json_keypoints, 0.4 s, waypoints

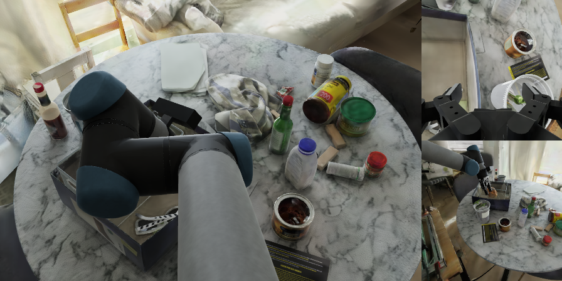R 563 -129 184, -5 -47 -88, -84 -46 30, 85. Camera 146 -10 806, 62 -22 -76, -33 -94 0
{"arm": {"points": [569.5, -72.2, 289.7, 607.2, -105.1, 168.7, 519.3, -153.0, 199.8]}}

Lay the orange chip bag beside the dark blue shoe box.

{"arm": {"points": [668.8, -45.1, 287.9, 676.4, -29.2, 158.1, 636.4, -121.8, 186.8]}}
